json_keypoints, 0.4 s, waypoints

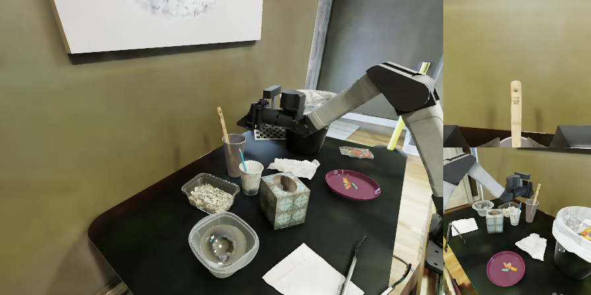R 620 2 252, 99 17 1, 17 -99 -1, 35. Camera 138 604 546, 62 -63 -46, -72 -69 -3
{"arm": {"points": [501.6, -18.9, 250.7, 615.1, 28.8, 252.2, 624.5, -25.6, 251.9]}}

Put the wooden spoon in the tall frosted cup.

{"arm": {"points": [482.6, -22.6, 263.3, 595.3, 27.1, 266.3, 605.6, -27.1, 266.2]}}
